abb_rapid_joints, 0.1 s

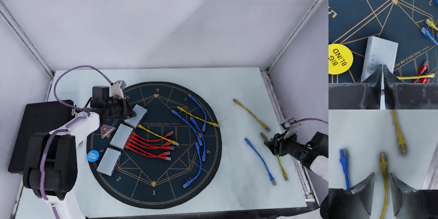R joints -35 100 44 1 -44 -44, 345 -426 26, 74 34 -59, 40 -92 -2, 27. L joints -6 119 74 -4 31 -11, 467 169 45, 52 -56 -64, -27 -82 51, 0. Camera 63 48 837, 47 -2 -88, 0 -100 2
T_ROB_R: MoveAbsJ [-35.3,100.2,43.5,1.2,-44.2,-43.6], vmax, fine, tool0;
T_ROB_R: g_MoveTo 27.3;
T_ROB_L: MoveAbsJ [-5.9,118.6,73.5,-4.2,30.5,-10.5], vmax, fine, tool0;
T_ROB_L: g_MoveTo 0.0;

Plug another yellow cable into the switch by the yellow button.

T_ROB_R: MoveAbsJ [-35.4,101.7,43.0,3.4,-44.1,-43.7], vmax, fine, tool0;
T_ROB_R: g_MoveTo 28.3;
T_ROB_L: MoveAbsJ [-5.8,120.1,73.2,-8.6,29.0,-9.9], vmax, fine, tool0;
